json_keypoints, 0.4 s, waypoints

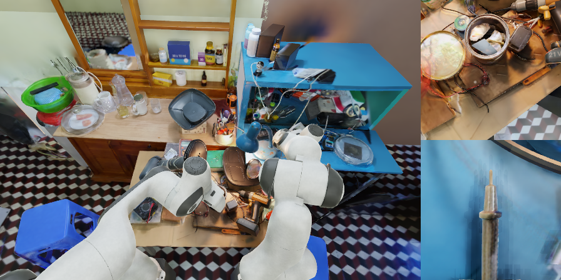R 565 -493 211, 23 -4 -97, 92 32 21, 9. L 232 5 351, 7 -5 -100, -56 -83 0, 64. Camera -112 -23 1149, 63 0 -78, 2 -100 2
{"right": {"points": [537.6, -488.5, 328.1, 552.1, -497.2, 208.4, 578.5, -488.1, 214.3]}, "left": {"points": [223.4, 10.6, 470.5, 208.8, -30.1, 350.9, 255.6, 39.9, 351.0]}}

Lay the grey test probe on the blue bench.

{"right": {"points": [536.8, -488.1, 326.4, 554.6, -495.2, 207.6, 573.1, -488.9, 211.6]}, "left": {"points": [223.7, 10.3, 471.3, 208.2, -31.7, 351.7, 256.9, 40.8, 351.8]}}
